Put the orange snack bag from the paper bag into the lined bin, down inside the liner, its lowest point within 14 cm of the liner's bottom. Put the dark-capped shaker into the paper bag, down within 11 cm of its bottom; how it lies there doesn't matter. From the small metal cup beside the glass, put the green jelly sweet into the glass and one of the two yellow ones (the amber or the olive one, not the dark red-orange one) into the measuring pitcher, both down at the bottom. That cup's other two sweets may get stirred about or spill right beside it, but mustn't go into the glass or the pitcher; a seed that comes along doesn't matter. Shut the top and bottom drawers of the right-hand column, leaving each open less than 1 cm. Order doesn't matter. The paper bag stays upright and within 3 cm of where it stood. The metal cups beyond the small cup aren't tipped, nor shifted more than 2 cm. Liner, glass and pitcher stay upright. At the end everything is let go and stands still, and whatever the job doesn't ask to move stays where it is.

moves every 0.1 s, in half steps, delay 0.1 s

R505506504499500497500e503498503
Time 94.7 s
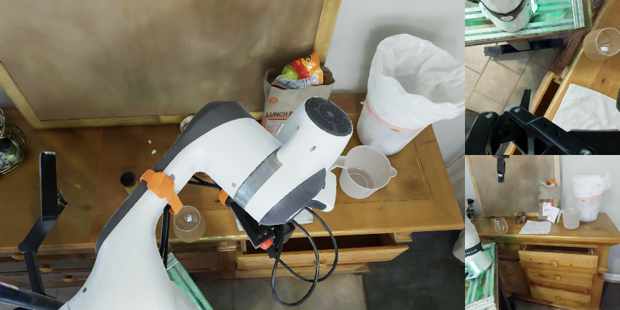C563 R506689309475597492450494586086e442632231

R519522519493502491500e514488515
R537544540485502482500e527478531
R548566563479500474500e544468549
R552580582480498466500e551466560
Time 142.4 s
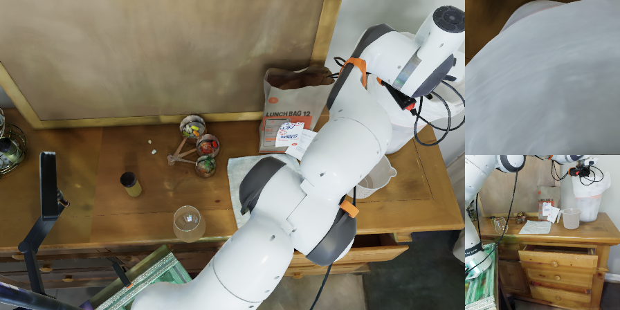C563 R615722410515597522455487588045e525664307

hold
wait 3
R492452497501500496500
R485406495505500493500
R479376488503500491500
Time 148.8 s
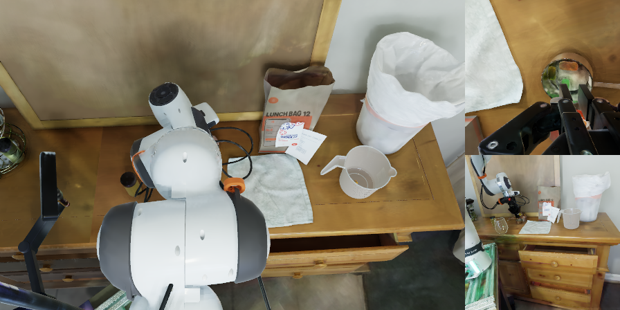C563 R476761379516599504403515521013e482626284

R510530501501498503500
R509528503
R508518503
R503514503504498501500
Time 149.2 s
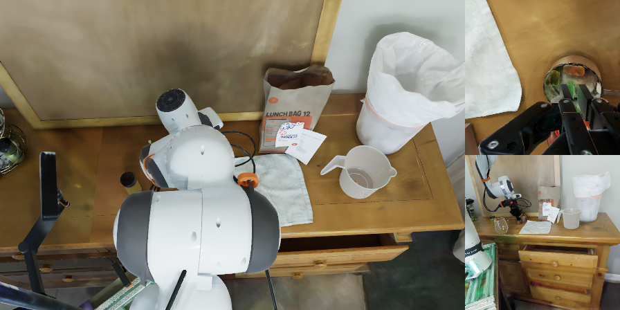C563 R478766380515599505403514520013e486628288

R499514502503498503500
R503518499502500505500
R504510499
R502508501502498507500
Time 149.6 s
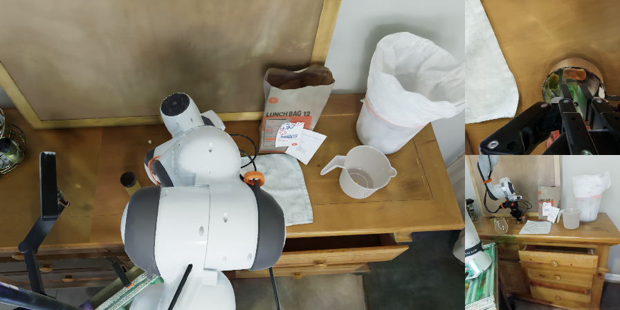C563 R478769380512599506403511520013e488629289

R497512501501498511500
R498514499502500511500
R497508501501500522500
R492504499500498532500
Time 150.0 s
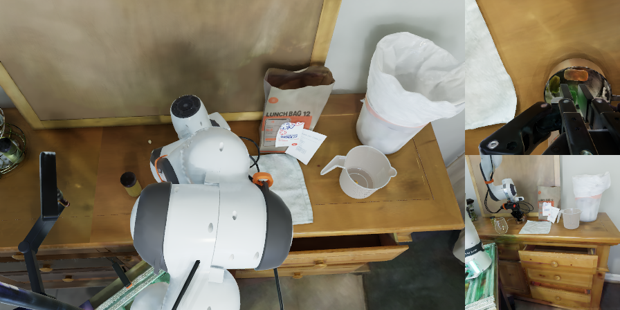C563 R478771380505600507402503520013e491630290

R496504499500498525500
R499506497499500508500
R494506494500500500486
R496506494500500500486
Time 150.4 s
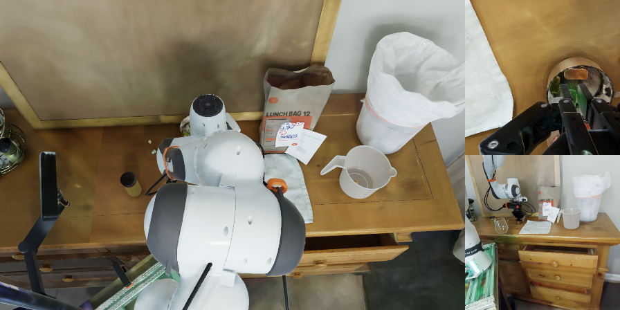C563 R478771381492599507402491519012e495630289

R498506495500500500489
R499504496500500500493
R499504496500500500493
R499504496500500500494
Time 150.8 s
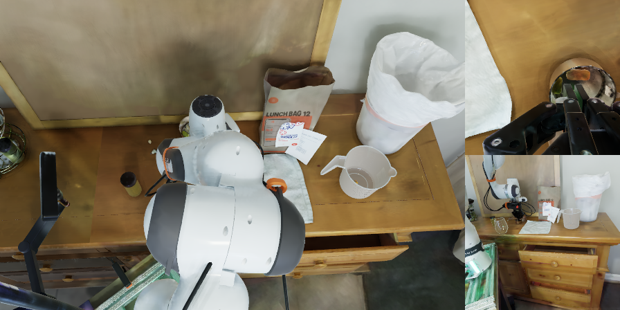C563 R477771380492599507402491519006e495630289

hold
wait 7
R499486496
R500472494
R499426496
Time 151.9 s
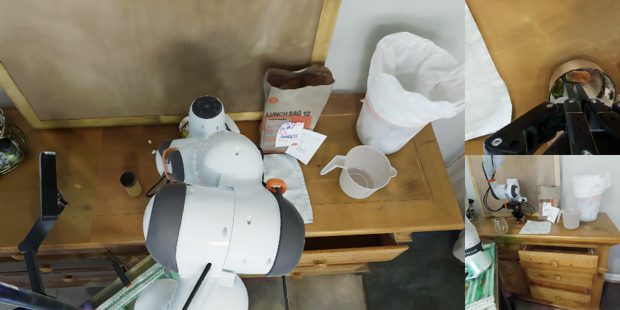C563 R477771379492599507402491519005e492629287

R498390499
R491388470497492497495
R483406445497486497495
R482440435499486497495
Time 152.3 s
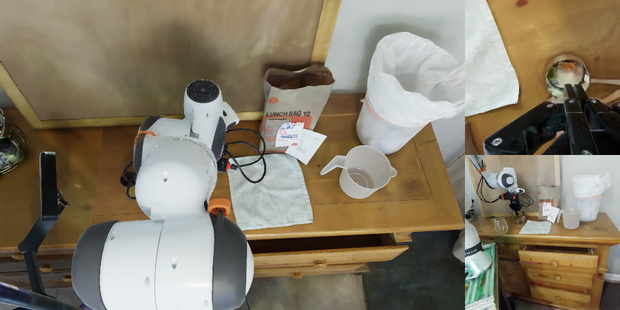C563 R477752375494600505402493516005e473623274

R484460437499486497495
R492486463498492499495
R493482466501490498495
R487476453499486497495
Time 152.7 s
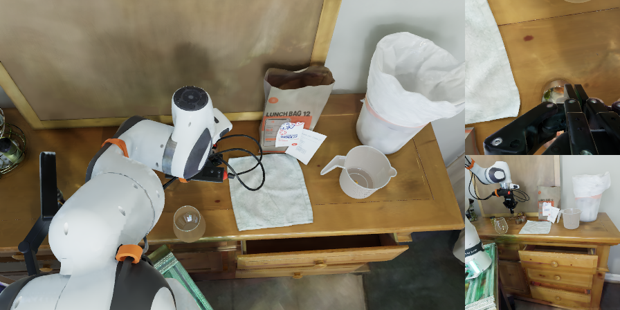C563 R475745364496600503400496508004e452624259

R487478459501492498495
R486480466501492498495
R492484468500490500495
R492478461499490497495
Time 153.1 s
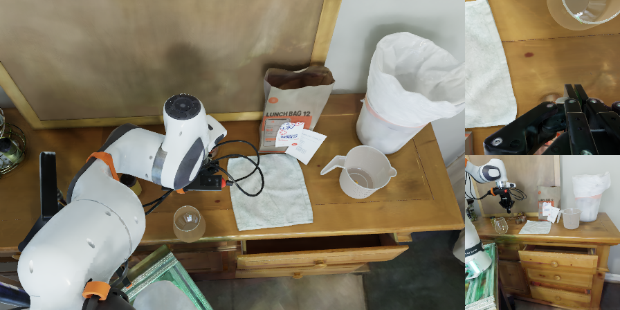C563 R473742355497600501400497501004e446626250

R486484478501494498495
R491490484500496500495
R496490486499494502495
R494488481500494500495
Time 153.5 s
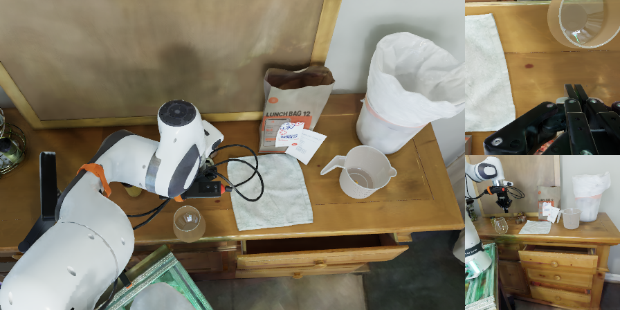C563 R472740349499600500400499497004e443628243

R491488484
R494490487503496499495
R493490491
R493490489500496500495
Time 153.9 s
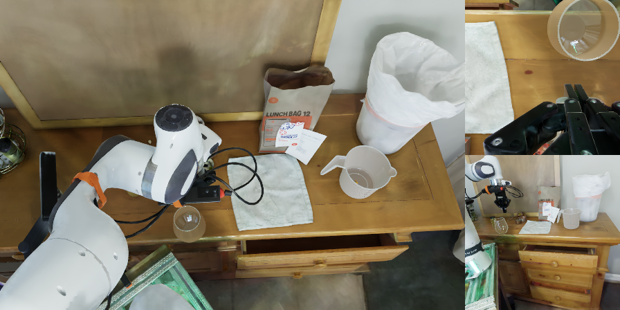C563 R472738346500600500400500495004e441630238

R493492489
R496492494500496500495
R496494499
R495496502
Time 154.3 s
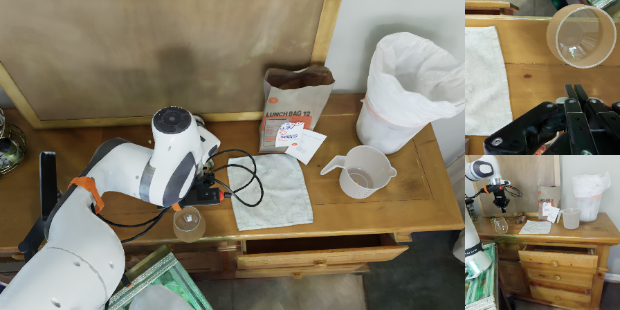C563 R471737344500600499400500493004e440631236

R497496503
R497496503
R497496503
hold
hold
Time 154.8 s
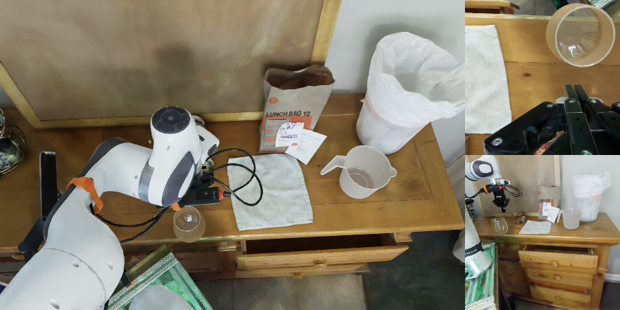C563 R471737344500600500400500492004e440631235

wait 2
R496502480500484500495
R493506459500470500495
R491508446502466501495
R490508448502466501495
R493520453502468501495
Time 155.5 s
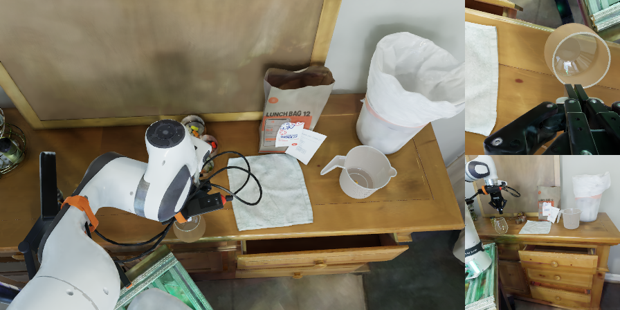C563 R469738336500600500404500471004e440634227

R494530458500470500495
R496524475500484500495
R499524496
R501528504
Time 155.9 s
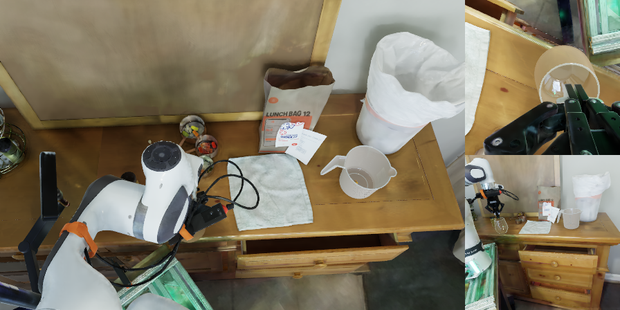C563 R468743329500600500410500456004e443636219

R501538503
R502522501e494496513
R499514502e491500507
R500516500
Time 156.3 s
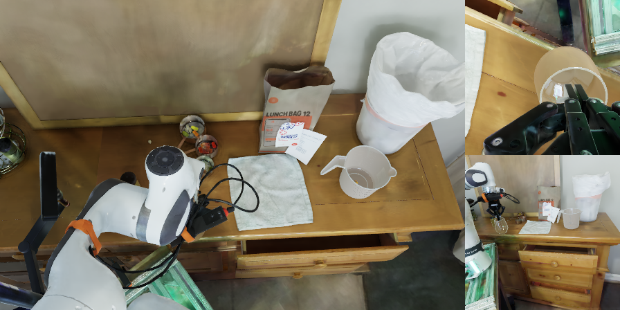C563 R468748329500600500410500456004e443634223

R500518500
R501518503
R499516502
R499518502
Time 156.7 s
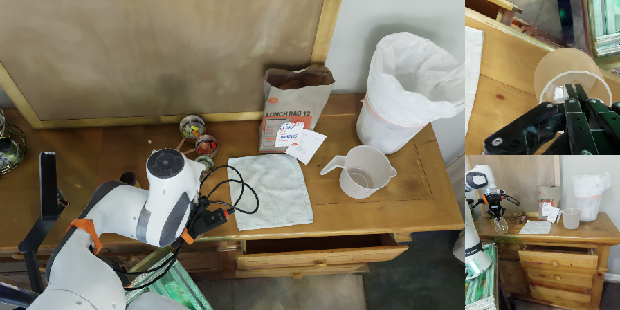C563 R468751329500600499410500456004e443634224

R502516501
R501508503
hold
R499502502502498501514
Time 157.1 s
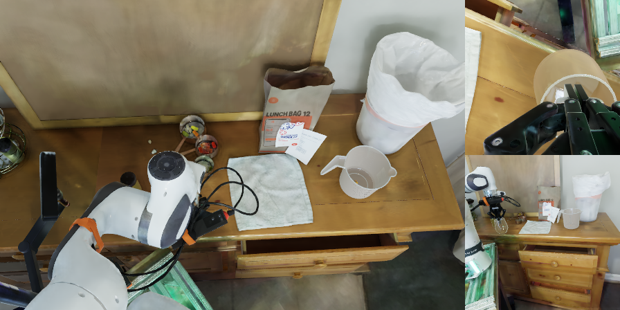C563 R468753329500600500410500456004e444633226

R500502500502498501510
R500502500500500500510e494504500
hold
hold
